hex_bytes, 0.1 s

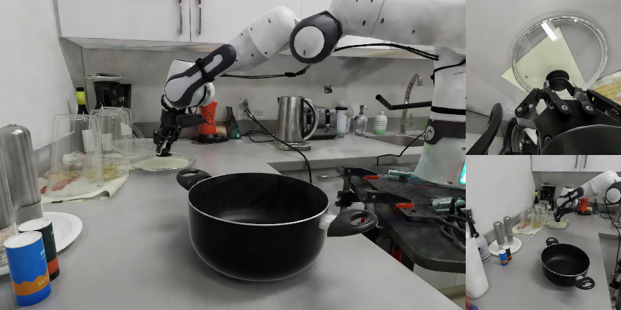R -263 226 1015, -30 94 16, -47 0 -88, 46. Camera 282, 0 23 97, 100 0 0

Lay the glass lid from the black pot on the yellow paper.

800800800800800800EFC
